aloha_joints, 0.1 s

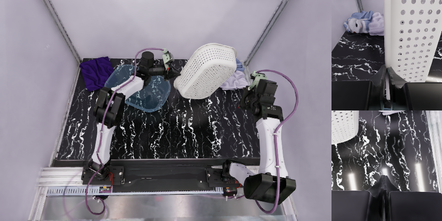R joints -10 64 65 -42 -3 -1, 304 -349 238, 75 -7 -66, -12 -99 -3, 0. L joints -24 129 99 21 54 7, 492 -59 200, 20 -98 -9, -98 -20 -1, 6. Camera -147 31 958, 47 -3 -88, 1 -100 4
[-0.418, 2.251, 1.732, 0.364, 0.941, 0.130, 0.07, -0.177, 1.119, 1.134, -0.742, -0.060, -0.009, 0.00]

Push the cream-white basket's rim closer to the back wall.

[-0.399, 2.293, 1.798, 0.444, 0.879, -0.024, 0.00, -0.086, 1.128, 0.990, -0.526, -0.020, 0.033, 0.00]
